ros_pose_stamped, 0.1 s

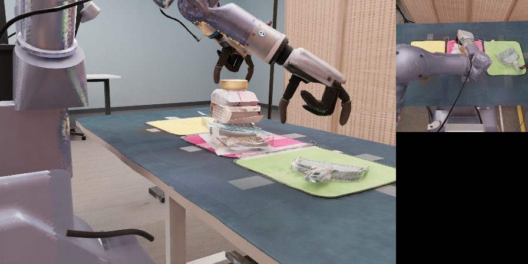R 421 -374 130, 37 45 -81, 78 -63 0, 97, tips -44 66 134, -52 153 134, -60 81 103, -62 71 73, -74 69 56. L 486 -4 184, 0 -8 -100, 100 9 -1, 96, tips 4 60 143, 14 147 150, 30 78 108, 41 74 87, 54 72 71. Camera -102 -858 246, 48 85 -20, 87 -49 0
right_pose: {position: {x: 0.4208, y: -0.3739, z: 0.1297}, orientation: {x: -0.859, y: -0.409, z: -0.278, w: 0.130}}
right_gripper: {position: 0.0972}
right_thumb: {thumb_x: -0.0435, thumb_y: 0.0658, thumb_z: 0.1337}
right_index: {index_x: -0.0522, index_y: 0.1531, index_z: 0.1339}
right_middle: {middle_x: -0.0596, middle_y: 0.0805, middle_z: 0.1031}
right_ring: {ring_x: -0.0623, ring_y: 0.0707, ring_z: 0.0732}
right_little: {little_x: -0.0743, little_y: 0.0689, little_z: 0.0557}
left_pose: {position: {x: 0.4857, y: -0.0043, z: 0.1841}, orientation: {x: 0.675, y: 0.737, z: -0.028, w: 0.025}}
left_gripper: {position: 0.0964}
left_thumb: {thumb_x: 0.0041, thumb_y: 0.0602, thumb_z: 0.1428}
left_index: {index_x: 0.0137, index_y: 0.1466, index_z: 0.1499}
left_middle: {middle_x: 0.0297, middle_y: 0.0783, middle_z: 0.1081}
left_ring: {ring_x: 0.0415, ring_y: 0.0735, ring_z: 0.0872}
left_little: {little_x: 0.0544, little_y: 0.0717, little_z: 0.0707}

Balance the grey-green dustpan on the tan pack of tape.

right_pose: {position: {x: 0.4247, y: -0.3748, z: 0.1135}, orientation: {x: -0.887, y: -0.347, z: -0.284, w: 0.113}}
right_gripper: {position: 0.1030}
right_thumb: {thumb_x: -0.0435, thumb_y: 0.0666, thumb_z: 0.1334}
right_index: {index_x: -0.0523, index_y: 0.1524, index_z: 0.1341}
right_middle: {middle_x: -0.0595, middle_y: 0.0805, middle_z: 0.1031}
left_pose: {position: {x: 0.4859, y: -0.0026, z: 0.2121}, orientation: {x: 0.674, y: 0.738, z: -0.028, w: 0.029}}
left_gripper: {position: 0.1030}
left_thumb: {thumb_x: 0.0041, thumb_y: 0.0604, thumb_z: 0.1428}
left_index: {index_x: 0.0138, index_y: 0.1464, index_z: 0.1499}
left_ring: {ring_x: 0.0414, ring_y: 0.0735, ring_z: 0.0872}
